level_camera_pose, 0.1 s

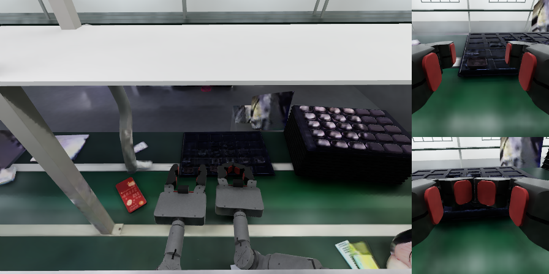R 138 754 619, 7 23 97, 100 1 -8, 1. L -84 732 576, 4 24 97, 100 4 -5, 106. Base. Camera 1529, 0 68 74, 100 1 0
R534688405507523597600501492001 L479683394504524597600504495106 B500500500

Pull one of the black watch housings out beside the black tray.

R535688405507523597600501493000
